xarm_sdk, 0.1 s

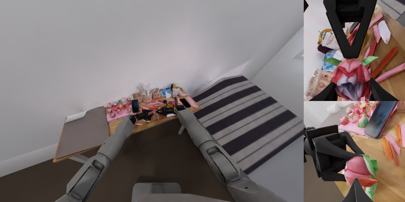R 664 7 118, 11 95 -31, 80 -26 -54, 0. L 671 49 101, 49 -85 -19, -58 -15 -80, 36. Base. Camera 158 59 797, 69 0 -73, 0 -100 1
right.set_servo_cartesian([663.8, 6.9, 118.1, -119.6, -51.7, 17.6])
right.set_gripper_position(0)
left.set_servo_cartesian([670.8, 49.1, 101.5, -103.5, -34.5, -142.0])
left.set_gripper_position(343)
base.move(0.0, 0.0, 0.0)

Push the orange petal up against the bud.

right.set_servo_cartesian([662.5, 2.6, 123.7, -120.3, -52.1, 18.3])
left.set_servo_cartesian([669.2, 43.0, 103.2, -102.9, -34.4, -142.7])
left.set_gripper_position(332)
